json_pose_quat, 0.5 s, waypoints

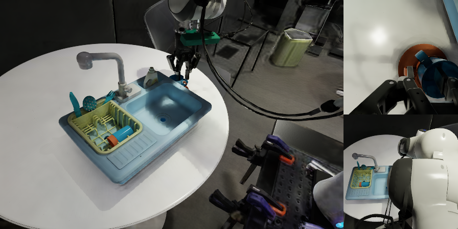R 583 -211 74, -16 18 -97, 58 81 5, 32. Camera 319 436 547, 29 -65 -70, -86 -49 10
{"arm": {"position": [0.583, -0.211, 0.074], "rotation": [0.106, -0.298, -0.947, -0.061], "gripper": 0.032}}

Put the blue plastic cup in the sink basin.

{"arm": {"position": [0.589, -0.215, 0.069], "rotation": [0.097, -0.289, -0.951, -0.053]}}
